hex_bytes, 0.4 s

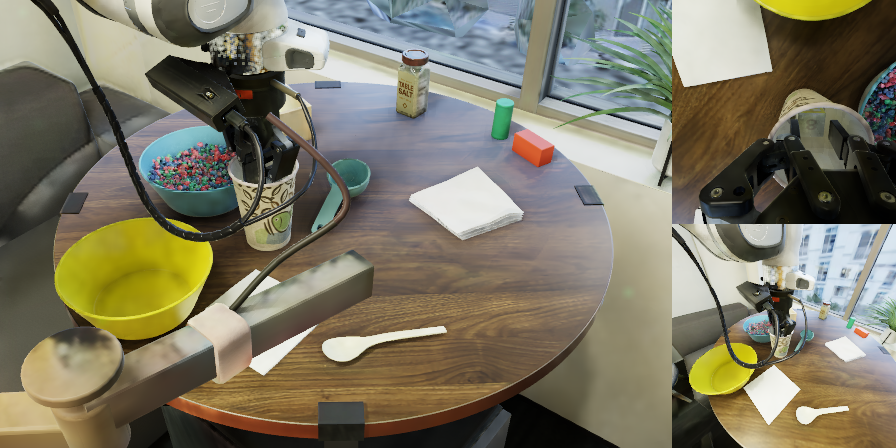R -95 494 725, 0 100 0, -66 0 75, 35. Camera 583, 0 61 79, 100 0 0

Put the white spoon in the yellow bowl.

7FF8017FA80080080080A
